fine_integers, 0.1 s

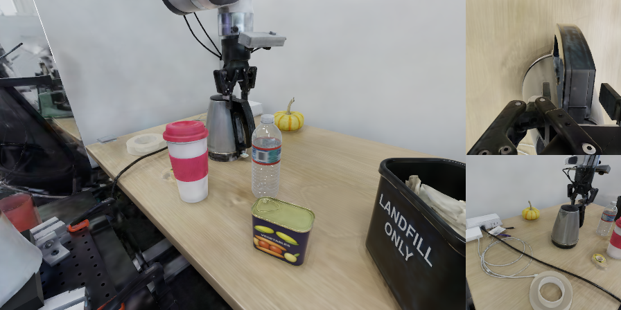R 569 63 175, -2 -1 -100, -100 -3 2, 58. Camera 133 -412 336, 59 68 -45, 74 -67 -3
56889,6309,17501,22432,-21701,-141,5766

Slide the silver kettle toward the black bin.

56843,6447,16541,22537,-21895,81,5758
